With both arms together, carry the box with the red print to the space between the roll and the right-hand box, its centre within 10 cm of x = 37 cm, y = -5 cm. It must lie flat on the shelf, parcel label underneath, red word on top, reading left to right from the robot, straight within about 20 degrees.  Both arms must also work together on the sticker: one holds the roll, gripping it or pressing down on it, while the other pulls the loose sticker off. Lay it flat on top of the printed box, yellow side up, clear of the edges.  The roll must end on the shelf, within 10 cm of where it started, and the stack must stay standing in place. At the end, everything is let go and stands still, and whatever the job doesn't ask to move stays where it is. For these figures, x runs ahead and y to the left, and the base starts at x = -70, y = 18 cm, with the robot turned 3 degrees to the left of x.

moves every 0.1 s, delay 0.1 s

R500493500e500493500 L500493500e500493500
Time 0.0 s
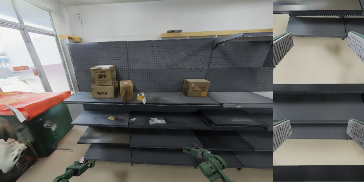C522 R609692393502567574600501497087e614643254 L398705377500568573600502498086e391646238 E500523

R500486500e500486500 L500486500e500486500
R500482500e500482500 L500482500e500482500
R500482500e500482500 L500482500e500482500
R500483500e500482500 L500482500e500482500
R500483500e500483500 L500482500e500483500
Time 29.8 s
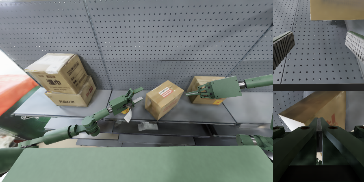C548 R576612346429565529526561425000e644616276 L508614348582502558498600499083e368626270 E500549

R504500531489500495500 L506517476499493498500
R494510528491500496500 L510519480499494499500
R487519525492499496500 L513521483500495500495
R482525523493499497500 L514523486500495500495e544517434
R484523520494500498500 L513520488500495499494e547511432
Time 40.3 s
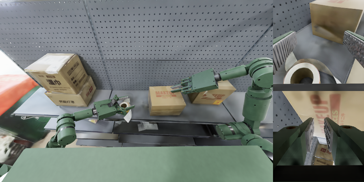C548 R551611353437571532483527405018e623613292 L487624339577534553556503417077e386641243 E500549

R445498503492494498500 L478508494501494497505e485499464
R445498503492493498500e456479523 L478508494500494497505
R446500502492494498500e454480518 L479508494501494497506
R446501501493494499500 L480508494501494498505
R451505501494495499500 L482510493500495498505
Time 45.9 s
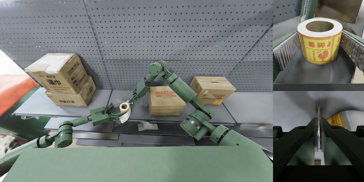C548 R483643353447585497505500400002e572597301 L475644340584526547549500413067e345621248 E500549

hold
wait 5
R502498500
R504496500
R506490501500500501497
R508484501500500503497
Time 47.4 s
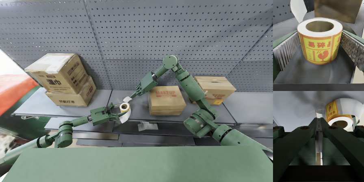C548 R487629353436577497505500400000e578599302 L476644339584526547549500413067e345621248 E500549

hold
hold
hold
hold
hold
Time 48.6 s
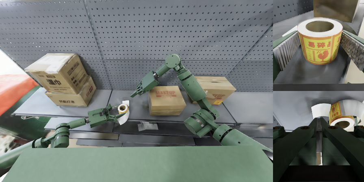C548 R487627354435576497505500400000e579599302 L472644336584526547549500413067e342618245 E500549

L487501495
L492501497
L496500499
hold
hold
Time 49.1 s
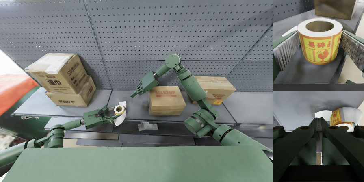C548 R487627354435576497505500400000e579599302 L467644334584526547549500413067e336613244 E500549

hold
L500499500
L500497500
L500493500
L500490500
L500488500
L500487500
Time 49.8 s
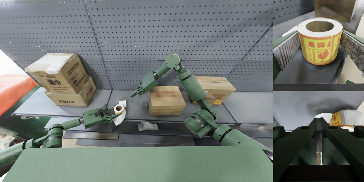C548 R487627354435576497505500400000e579599302 L467641334584526547549500413067e336612243 E500549

L500488500
L500489500
L500492500
L500495500
L500497500
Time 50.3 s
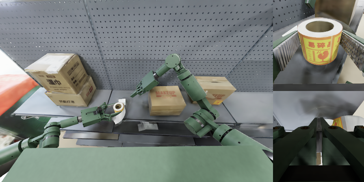C548 R487627354435576497505500400000e579600302 L467635334584526547549500413067e336612243 E500549

hold
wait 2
R499500499498504501514
R499500498497507502506
R498500495494514504507
R497499492490521505500
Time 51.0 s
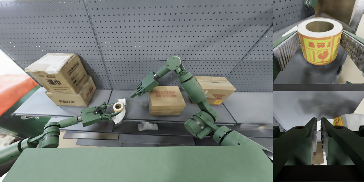C548 R487627353433574500496496400005e579603300 L467635334584526547549500413067e336612243 E500549

R497500491489522506500
R497500491489523506500
R497500490489524506508
R496500490489524506508
R496500490489524507510
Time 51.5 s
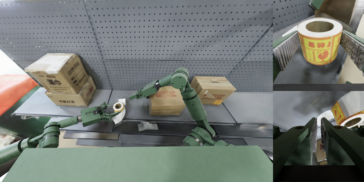C548 R486627349429568517454473415008e576617286 L467635334584526547549500413067e336612243 E500549

R496500490490523507506
R496501490489523506508
R496500490489524506506
R496500490489523506509e491507476
R496500490489523507507e495505481
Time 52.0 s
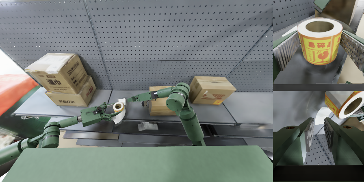C548 R484627345433566535428454449018e567624269 L467635334584526547549500413067e336612243 E500549

R497501492490522508509
R496503492490520510506
R496506495491516514505e506511474
R496508497493513516500e517516474
R499512500495512518500
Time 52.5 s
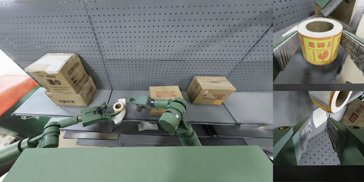C548 R482628341436560549429430493027e566629254 L467635334584526547549500413067e336612243 E500549

R498514501496510522500
R499517501496509522500
R499517501496508522500e519507456
R498516501496508521500e516503461
R499516501497508520500
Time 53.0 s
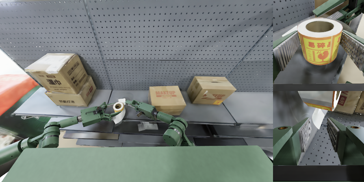C548 R480633343426536557461408507028e575636232 L467635334584526547549500413067e336612243 E500549

R499512500498505514500
R500510499498503508500
R500503500499502504500
R500502500
hold
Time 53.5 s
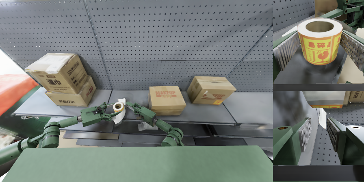C548 R480638343425521563484402513028e578635222 L467635334584526547549500413067e336612243 E500549

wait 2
R497499501
R495499503
R492499506
R488498508
R488499508
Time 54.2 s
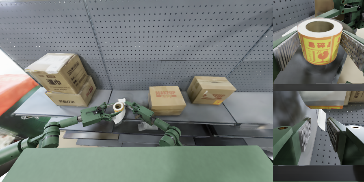C548 R477638345425521563484402513028e576635224 L467635334584526547549500413067e336612243 E500549

R490501508
R491502508
R491502508
R493501506e501501510
R496500504e504502508
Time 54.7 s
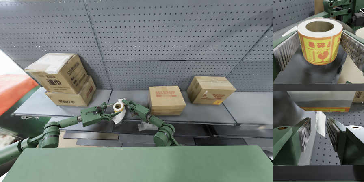C548 R472639349425521563484402514028e572634228 L467635334584526547549500413067e336612243 E500549

R499500501
hold
hold
hold
R500500500500500500472
R500500500500500500472
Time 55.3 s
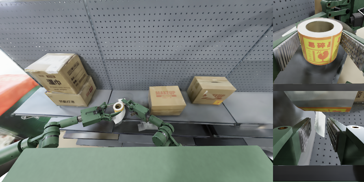C548 R471639350425521563484402513023e573635230 L467635334584526547549500413067e336612243 E500549

R500500500500500500482
hold
hold
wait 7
R500499502
R500499504
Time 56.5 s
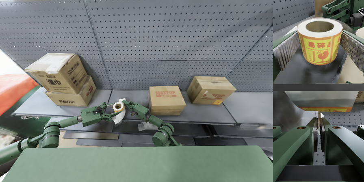C548 R471639350425521563484402513004e573635230 L467635334584526547549500413067e336612243 E500549

R501498506500502500496
R502497509500503500496
R501498509500503500496
R502497510500503500496
R501498507e501501506
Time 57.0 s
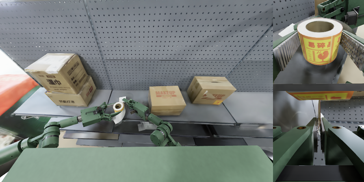C548 R472638354428521566484402514004e570633230 L467635334584526547549500413067e336612243 E500549

R501498505500501500496e505502506
R501499503
hold
hold
hold
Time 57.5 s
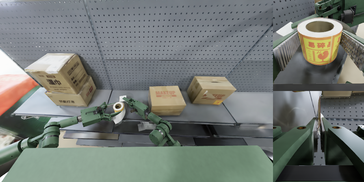C548 R472638356429521567485402514004e569633232 L467635334584526547549500413067e336612243 E500549

R500495500500500499496
R501490500501499497496
R503478500502498493496 L501503501
R504469499502498490496 L502506502
R504464499503497490496 L504511504
R506464500505495488496e507500536 L506515506
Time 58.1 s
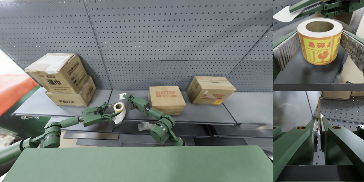C548 R473628356430529566472405512004e568632237 L468637335584526547549500413067e337613244 E500549

R509468500507493486496e517502544 L505512505
R511471500509492485496 L503510503
R514475499512491484496 L501508501
R517480498513489483496 L500506500
R519483499514488482496e524493542 L500503500
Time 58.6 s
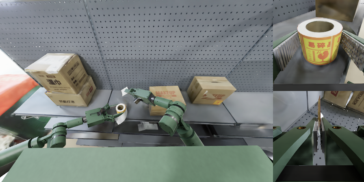C548 R480614354430539560445417490004e574631258 L469643337584526547549500413067e339615246 E500549

R520483500515487482496 L500501500
R520484499514487481496
R520483499514488481496
R519483499515488482496 L500500500500500500514
R519483499514487482496e511481530 L500500500500500500514
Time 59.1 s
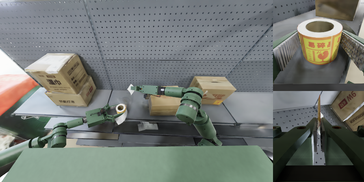C548 R490606353432548555427448455004e586625280 L469644337584526547549500413067e339615246 E500549

R520485498514487481496e510479528 L501500500500500500516
R519485498515487482496 L501500500500500500509
R520488499514486483496 L500499500500500500505
R520490499514485483496
R520494498514485483496 L493496497
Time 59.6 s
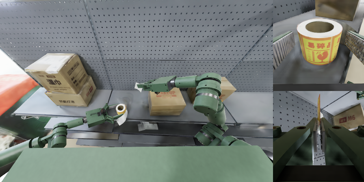C548 R501600352436557551433491426004e595614294 L469644337584526547549500413082e338614245 E500549

R520497498513484484496e515489510 L487492493
R521499499513483485496e515492506 L483491490
R520501498513482486496 L481490490
R520502498512482485496 L482491490
R521502499512483485496 L483492489
